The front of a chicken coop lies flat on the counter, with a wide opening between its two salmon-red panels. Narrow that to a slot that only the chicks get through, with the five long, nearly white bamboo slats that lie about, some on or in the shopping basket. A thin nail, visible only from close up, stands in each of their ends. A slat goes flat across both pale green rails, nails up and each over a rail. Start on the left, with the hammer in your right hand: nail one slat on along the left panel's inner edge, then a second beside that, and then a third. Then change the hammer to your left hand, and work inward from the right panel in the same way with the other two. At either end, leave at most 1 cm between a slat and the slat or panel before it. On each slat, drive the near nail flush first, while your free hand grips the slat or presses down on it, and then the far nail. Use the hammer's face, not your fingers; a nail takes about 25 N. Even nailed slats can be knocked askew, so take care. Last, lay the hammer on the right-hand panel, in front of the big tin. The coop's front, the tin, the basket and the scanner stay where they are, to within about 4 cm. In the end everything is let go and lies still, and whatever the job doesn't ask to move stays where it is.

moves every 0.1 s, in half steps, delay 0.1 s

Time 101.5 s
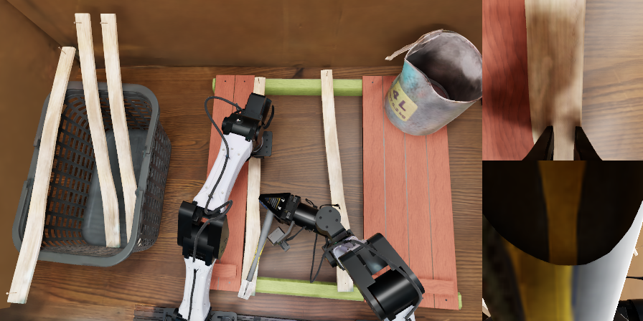C574 R479751293409506540498400509036 L475766330500599511600501493013

R498498498 L494522492
R496496498 L494522492
R498498498 L494522492
R498498498 L494522492
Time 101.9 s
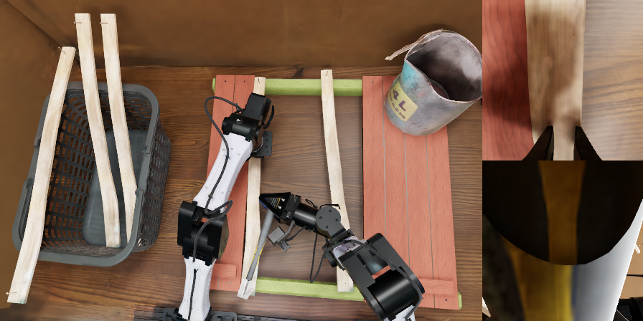C574 R479751293409506540499401512036 L475766330500599511600501493013

R498498498 L494522492
L494522492
L494522492
R498500500490500501490 L494522492
R500502502476500499490 L494522492
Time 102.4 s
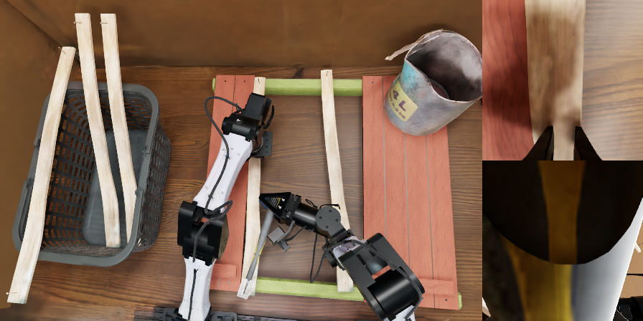C574 R479751293409507541499401513036 L475766330500599511600501493013

R500498502447502515490 L494522492
R498474502430506532490 L494522492
R496460502489500515490 L494522492
R496462502553494485490 L494522492
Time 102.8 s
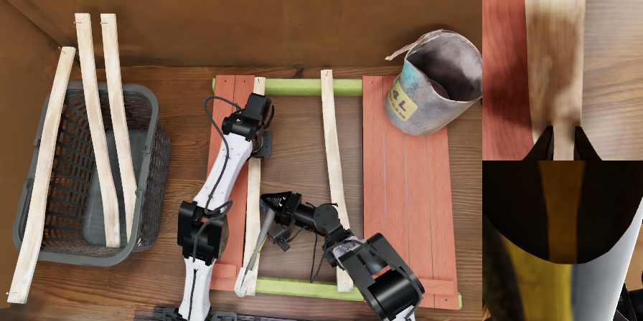C574 R479756293409514540505409541036 L475766330500599511600501493013

R494464502612486459490 L494522492
R494464502643484446490 L494522492
R494466502569490478490 L494522492
R496466502489500513490 L494522492
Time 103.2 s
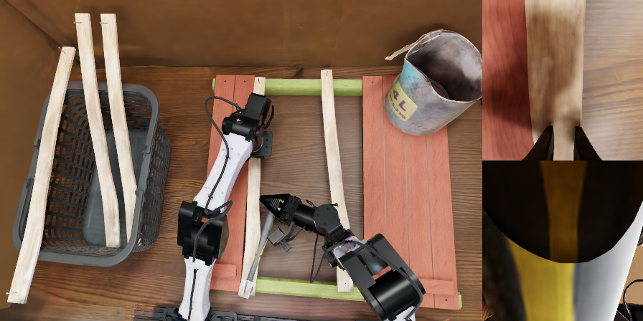C574 R479753293409512540489401504036 L475766330500599511600501493013

R496480504436506532490 L494522492
R496482504395510550490 L494522492
R494482502455502525490 L492522492
R494482502531496490490 L494522492
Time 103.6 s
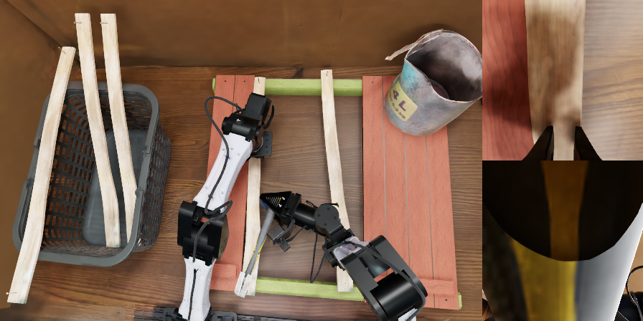C574 R479753293409512541504407536036 L475766330500599511600501493013

R494482502600488460490 L494522492
R496482502635484444490 L494522492
R496482504565492476490 L494522492
R494480502485500513490 L494522492
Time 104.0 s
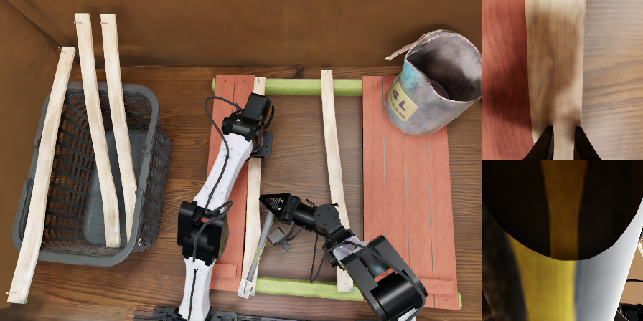C574 R480753293410512541488401503036 L475766330500599511600501493013

R494484504434504534490 L494522492
R494484504393508550490 L494522492
R494484502455502525490 L494522492
R492484502532494492490 L494522492
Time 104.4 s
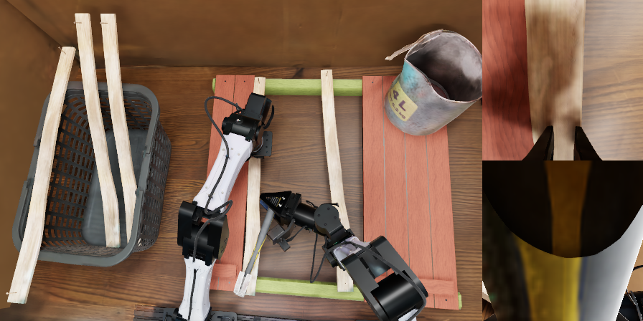C574 R479753293410512541504407536036 L475766330500599511600500493013

R492486502598488460490 L494522492
R492486504635484444490 L494522492
R494486504565492476490 L494522492
R494486504485500511490 L494522492
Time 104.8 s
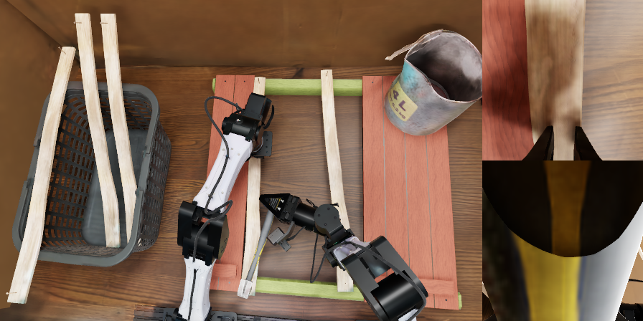C574 R480753293410512541488401502036 L475766330500599511600501493013

R494486504430504534490 L494522492
R494486504391508552490 L494522492
R492486504453502525490 L494522492
R492488502529494490490 L494522492
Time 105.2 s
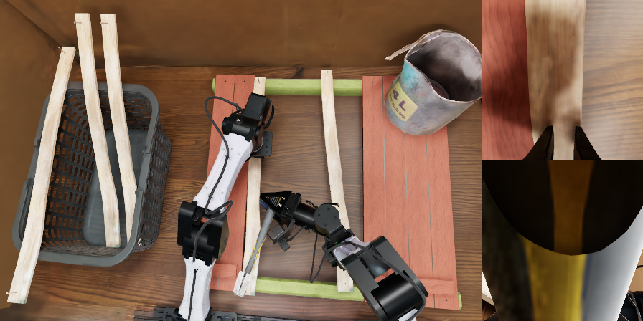C574 R479753293410512541504407536036 L475766330500599511600500493013

R492488504598488460490 L494522492
R492488504635484444490 L494522492
R492488504565492476490 L494522492
R492486506485500511490 L494522492
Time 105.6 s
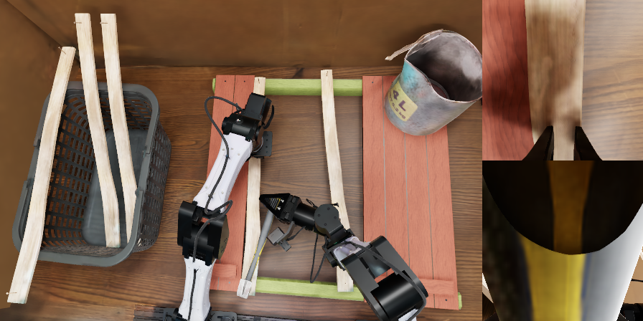C574 R479753294410512541488401501036 L475766330500599511600500493013

R494488506473500516490 L494522492
R494488506477500513490 L494522492
R492488504488498509490 L494522492
R492488504496498504490 L494522492
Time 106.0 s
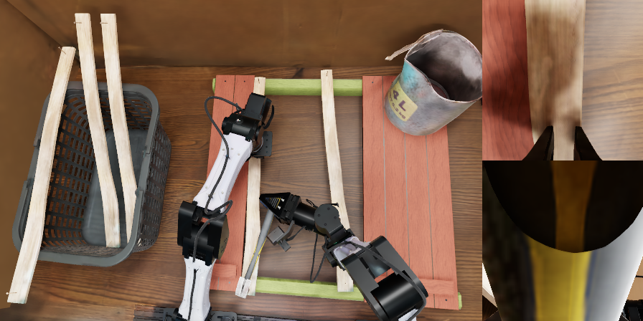C574 R479753293410512541493401513036 L475766330500599511600500493013

R492488504 L494522492
R492488504 L494522492
R492486504504496504490 L494522492
R492486504504496504490 L494522492
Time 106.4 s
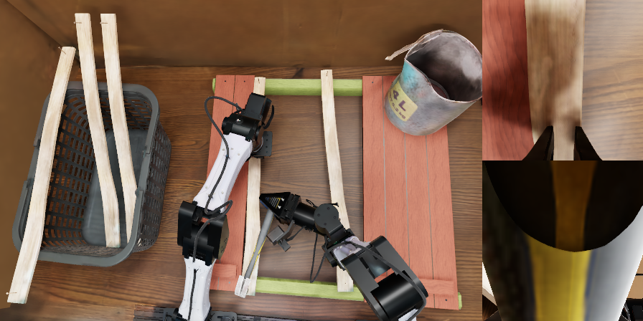C574 R479753294410512541494401514036 L475766330500599511600500493013

R494490500 L492522492
R496496498 L494522492
L494522492
L494522492
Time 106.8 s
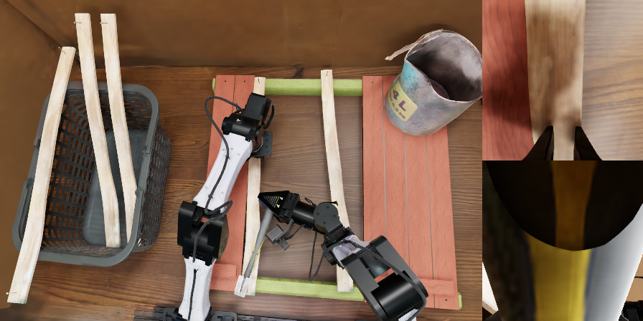C574 R478752294409510540494401513036 L475766330500599511600500493013

L492522492
L494522492
L494514492
L494506492
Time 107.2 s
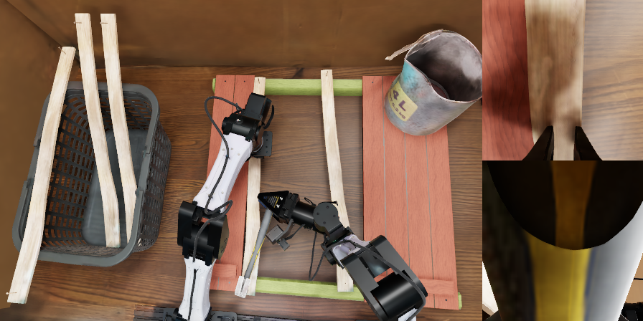C574 R478751294409510539495401513036 L475766330500599511600500493013

L487492489492500502500
L483476483492500502500
L466462472490500501500
L454450465492502500500
L460450474
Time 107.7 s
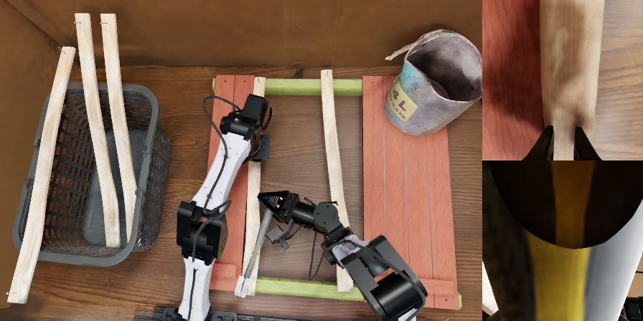C574 R478751294409510539495401513036 L471766325497600503600503493013

L456446465496504498500
L453448451494504496500
L442452437490504499500
L457456458494504498500
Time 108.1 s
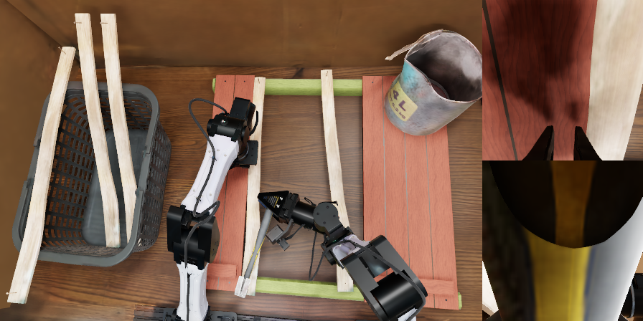C574 R478751294409510539495401513036 L462763318497600496600503493013

L461460456494506498500
L461464444490506497500
L450462429486506499500
L463462454494504498500
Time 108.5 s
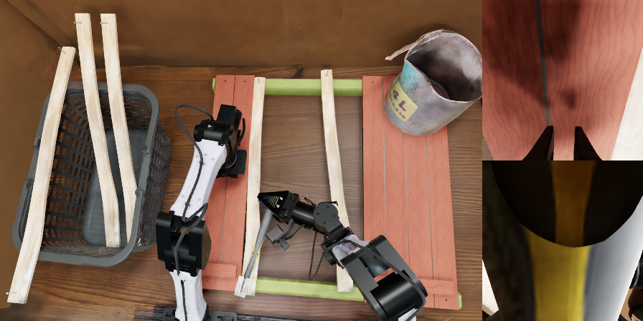C574 R478751294409510539495401513036 L455761309496599487600503492013

L473464449494506498500
L476468431490506499500
L471468418486506499500
L477468415484504499500
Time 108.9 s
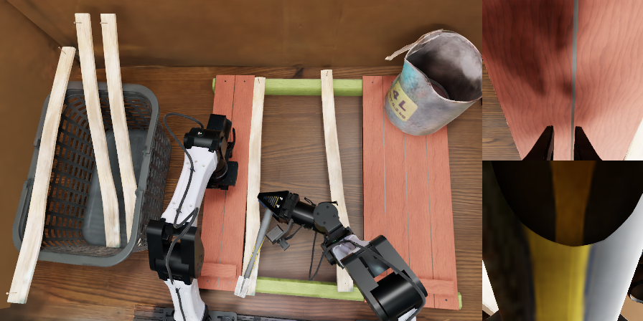C574 R478751294409510539495401513036 L451760299495598479599503489013

L485472413484504499500
L491476416484504499500
L494476438490504499500
L497476448492504498500
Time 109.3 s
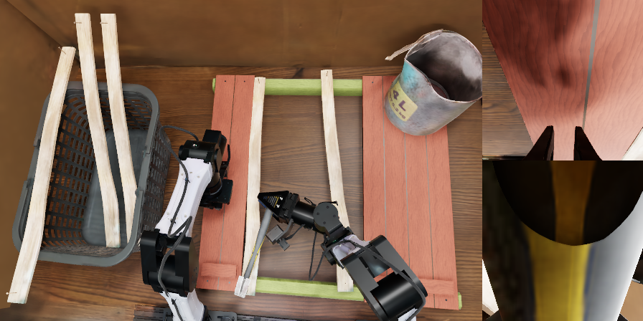C574 R478751294409510539495401513036 L448759286494595468599502488013

L499478452494504498500
L499478452492504498500
L500478458494502498500
L500480466
